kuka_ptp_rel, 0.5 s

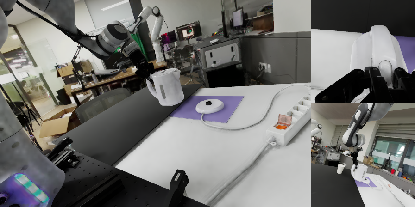R joints 54 48 -39 -98 7 129 105, 630 142 200, 1 -42 -91, 100 3 0, 19. Camera 15 -420 379, 67 65 -35, 59 -76 -28

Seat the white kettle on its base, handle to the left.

PTP_REL {A1 -6.03, A2 1.83, A3 0.23, A4 3.00, A5 0.03, A6 0.02, A7 -2.64}
GRIP(0.4)
